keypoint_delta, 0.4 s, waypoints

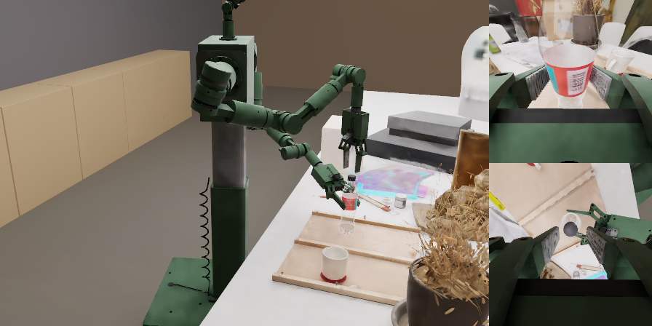R 404 660 1769, 0 100 0, -62 0 78, 46. L 408 811 1758, 43 38 -82, -88 0 -47, 59. Base. Camera 959, 0 34 94, 100 0 0

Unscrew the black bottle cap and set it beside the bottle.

R503532498497500504503500496 L500500500508500504493500496 B500500500
